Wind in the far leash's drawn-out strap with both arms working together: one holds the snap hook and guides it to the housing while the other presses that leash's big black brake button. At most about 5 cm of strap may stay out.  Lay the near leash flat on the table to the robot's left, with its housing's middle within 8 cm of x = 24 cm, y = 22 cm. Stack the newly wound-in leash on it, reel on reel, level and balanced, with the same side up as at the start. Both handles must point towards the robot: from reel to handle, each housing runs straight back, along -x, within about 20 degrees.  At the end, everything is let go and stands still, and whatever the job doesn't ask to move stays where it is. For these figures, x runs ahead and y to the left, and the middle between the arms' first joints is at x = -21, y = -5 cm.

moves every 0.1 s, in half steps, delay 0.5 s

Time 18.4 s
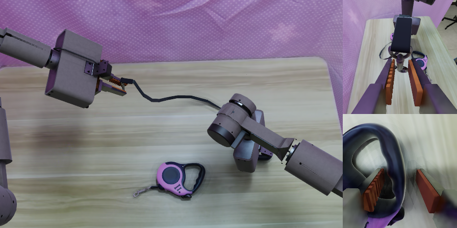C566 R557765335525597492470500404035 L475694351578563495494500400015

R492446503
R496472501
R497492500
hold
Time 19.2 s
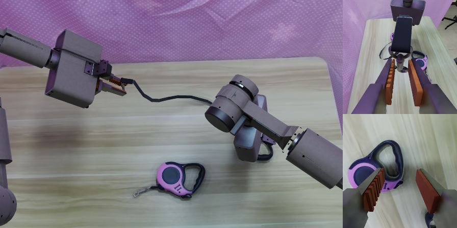C566 R555746337525597493471501404035 L475694351578563495494500400015

R500500500475400509500
R500500500475400509500
R499500499473400508500
R500500500475400506500
R500500500476400508500
R500500500475400509500
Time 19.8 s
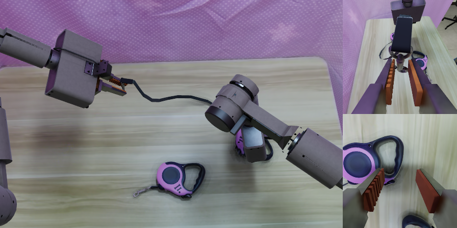C566 R554746336525597493516489402035 L475694351578563495494500400015

R501496504487436507500
R502494510502472507500
R503490514506474511510
R505486515506470514510
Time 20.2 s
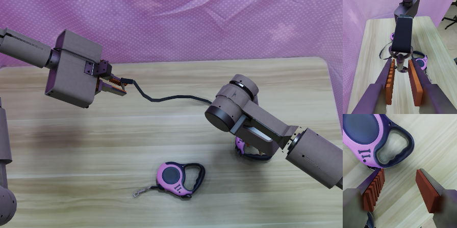C566 R554746336525597492581475446035 L475694351578563495494500400015

R506484517506468514509
R505486518507468515506
R505486518507468515509
R506486517507468515507
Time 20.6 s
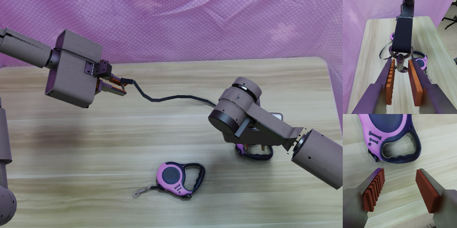C566 R554746337522598497597478488039 L475694351578563495494500400015

R506486517507468515508
R506486517507470513506
R503488514506476511506
R503490511504478510505
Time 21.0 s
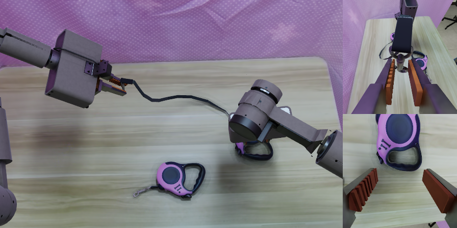C566 R555743341511599505599489512053 L475694351578563495494500400015

R503494506503488506500
hold
hold
hold
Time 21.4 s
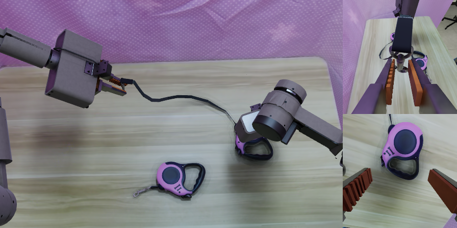C566 R555740344499599512594497534065 L475694351578563495494500400015

hold
R500512497499502499500
R498522493496502499500
R496526490494500497500
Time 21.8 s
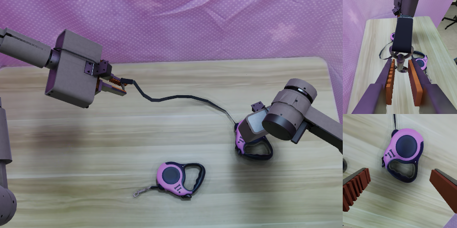C566 R556739345494599513591500542068 L475694351578563495494500400015

R496528490494500497500
R496526490494500497500
R498524490
R496526490496500499500
R496528490494502497500
R497528489494502497500
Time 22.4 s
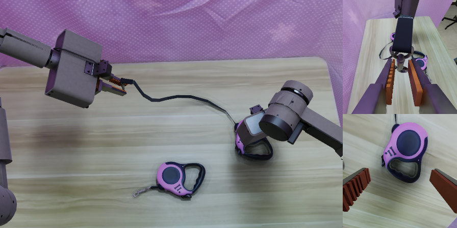C566 R555743343495599510591500541068 L475694351578563495494500400015

R497526489494500497500
R496526490494500497500
R497522492
R498524493496500499500
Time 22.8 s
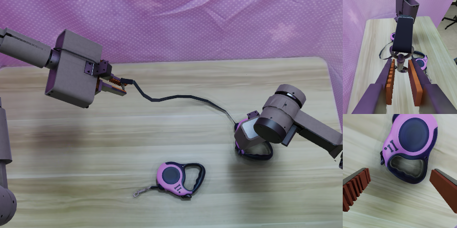C566 R555748342497600507592500540068 L475694351578563495494500400015

R497526494
R497528494
R499524496499500499500
R499524496
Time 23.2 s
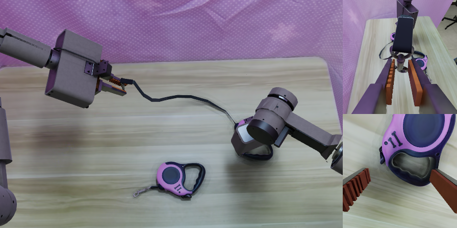C566 R554753340499600503592500539068 L475694351578563495494500400015

R499526499
R500528500
R500518500
R494510500500500500491
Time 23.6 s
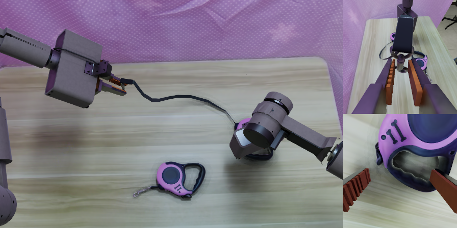C566 R554759338500600501592500539068 L475694351578563495494500400015

R490508504500500500491
R487504504500500500484
R486502506500500500487
R486500506500498500484
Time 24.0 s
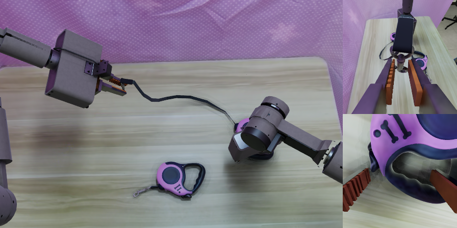C566 R554764338500600500592500539068 L475694351578563495494500400015

R485500505500498500486
R492500503500500500460
R497500500500500500463
R500500500500500500470
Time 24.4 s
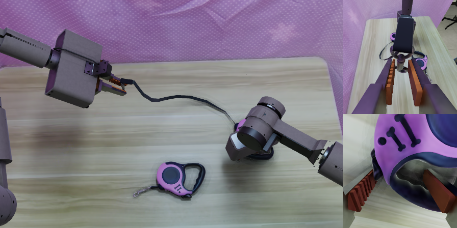C566 R552766339500600500592500538050 L475694351578563495494500400015

R500500500500500500470
R500500500500500500470
R494470500
R489438500
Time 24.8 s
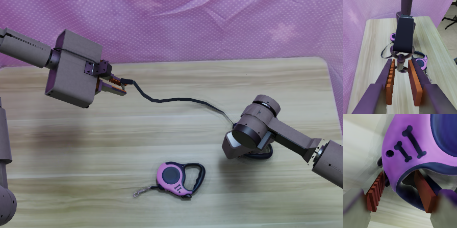C566 R550766340500600500592500539031 L475694351578563495494500400015

R479422499503498500490
R470418496506494500490
R459422494508490500490
R452426492511488500490
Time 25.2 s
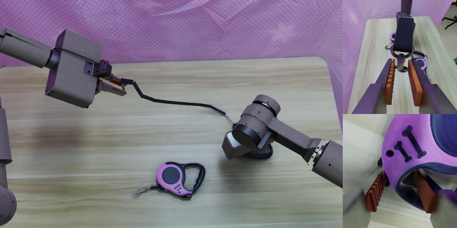C566 R550765340500600500592500539031 L475694351578563495494500400015

R449428492513488501490
R449428492513488501490
R450428491513486501490
R449428490514486500490
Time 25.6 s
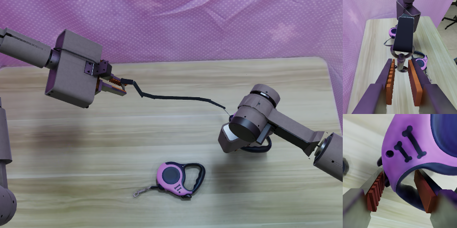C566 R545749340500600503591499542031 L475694351578563495494500400015

R449426492514488500490
R448426491511488500490
R448428491511486500490
R448428491514486500490
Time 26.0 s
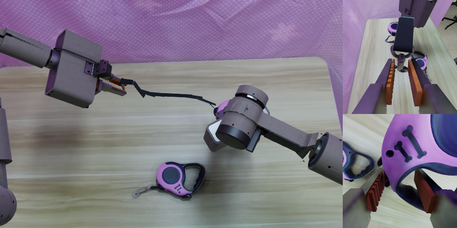C566 R534734338499599512587495549031 L475694351578563495494500400015

R449428490514488500490
R449428490513488501490
R449428490513486501490
R448426491514486500490
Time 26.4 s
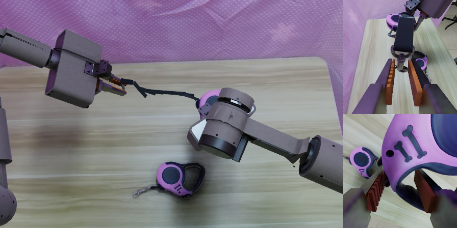C566 R525720336497598520583491556031 L475694351578563495494500400015

R452434492511488500490
R456442491511490500490
R476468493506496500490
R494492497
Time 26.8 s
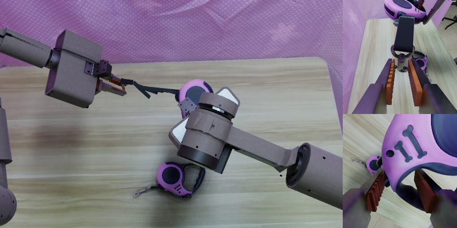C566 R514705334495596529577486562031 L475694351578563495494500400015

hold
hold
L510502501500502503490
L534506502502502510490
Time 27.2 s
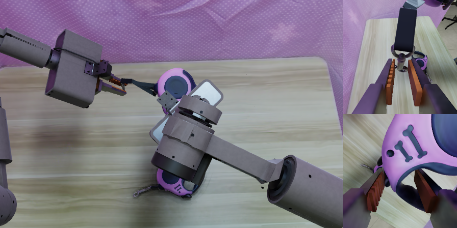C566 R504691333491593536571480567031 L475694351578563495494500400015

L552510500502502516490
L545508499502504513490
L518502501
hold
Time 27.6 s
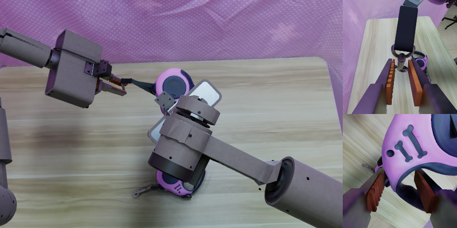C566 R503690332491593536571480568031 L476694351577563495494500400015

hold
hold
hold
L500500500500498500540
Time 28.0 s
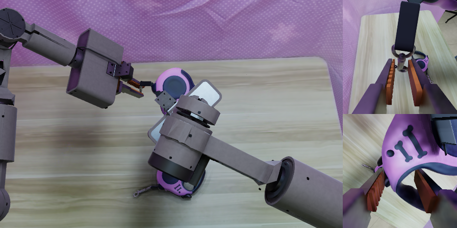C566 R503690332491593536571480567031 L484695350572569494491500400015

L500500500500498500540
L501500499500500500530
L500500500500500500508
hold
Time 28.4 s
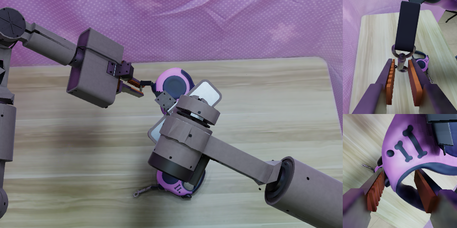C566 R503690332491593536571480567031 L484695351572569494491500400015

hold
hold
hold
hold
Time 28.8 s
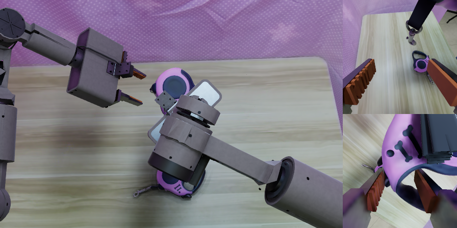C566 R503690332491593536571480567031 L484695351572569495493500400060

hold
hold
hold
L459488499503498508500
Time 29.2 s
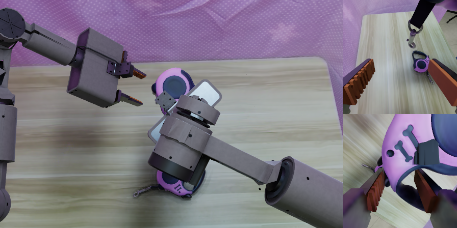C566 R503690332491593536571480567031 L484695351572569495493500400061

L370456494505492527500
L310426475501486537500
L344432469498486526500
L433466483499492510500
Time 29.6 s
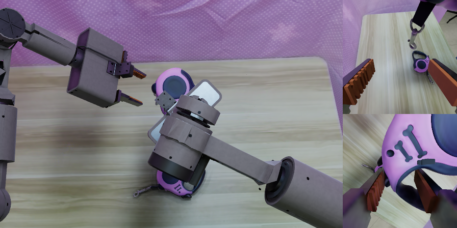C566 R503690332491593536571480567031 L484695351572569495493500400061

L487494496
hold
hold
hold
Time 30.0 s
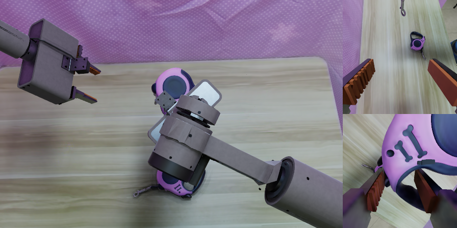C566 R503690332491593536571480567031 L461687349559580499497501400061

R496508507500502503490
R486534529495508511490
R478568554486514523490
R476600571482522530490
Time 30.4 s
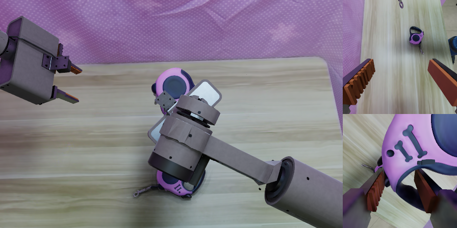C566 R503690332491593536571480567031 L452683346556583501501500400061

R480628578481530534490
R489648575481532531490
R500656566479532527490
R507648551482532522490
R509622534486526514490
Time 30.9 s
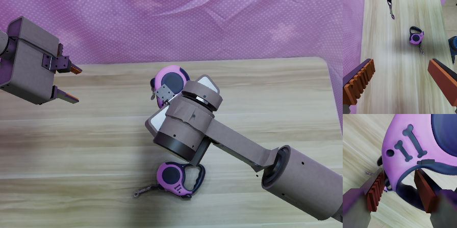C566 R500700340483593532578493563031 L452683346556583501501500400061

R509576517492514509490
R504530507496506504490
R501506501
hold
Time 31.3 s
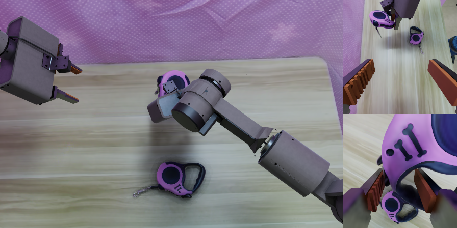C566 R498730355469592524589519542031 L452683346556583501501500400061

hold
hold
hold
R494504492
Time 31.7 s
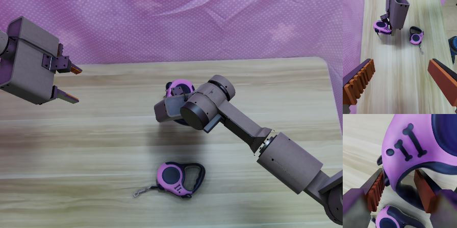C566 R499744359466591522591526531031 L452683346556583501501500400061

R487508482
R485510478
R487510479
R488510483
R490514485
